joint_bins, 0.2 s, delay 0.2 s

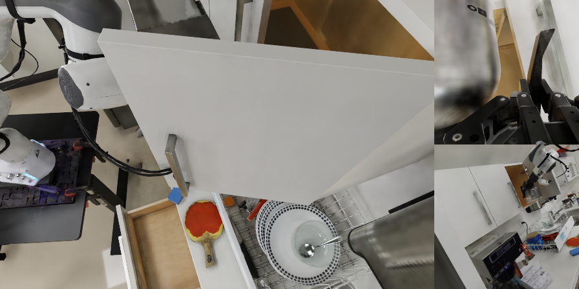R joints -17 7 7 -91 64 142 -61, 772 -59 633, 83 42 -37, -35 90 24, 17. Camera 706 -511 1120, 4 45 -89, 100 -8 0

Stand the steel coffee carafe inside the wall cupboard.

132 148 126 155 114 130 144 1
